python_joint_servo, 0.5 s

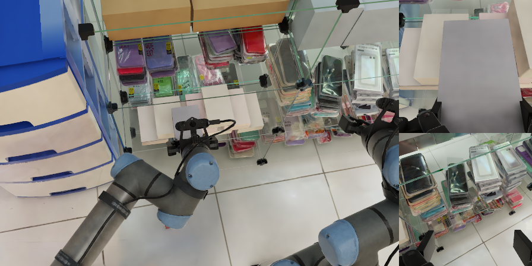R joints -76 -57 -77 -101 65 31, 317 -504 663, 60 -29 -75, -44 -90 0, 88. L joints -132 -90 -90 -62 114 -36, 427 -85 436, 60 0 -80, 0 -100 0, 75. Camera -3 -5 1527, 38 -10 -92, -16 -99 4
right.servo_j([-1.321, -1.000, -1.352, -1.757, 1.130, 0.548])
right.gripper.move(0.088)
left.servo_j([-2.298, -1.562, -1.566, -1.074, 1.990, -0.630])
left.gripper.move(0.075)

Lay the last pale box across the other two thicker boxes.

left.servo_j([-2.256, -1.608, -1.541, -1.036, 1.968, -0.590])
left.gripper.move(0.065)
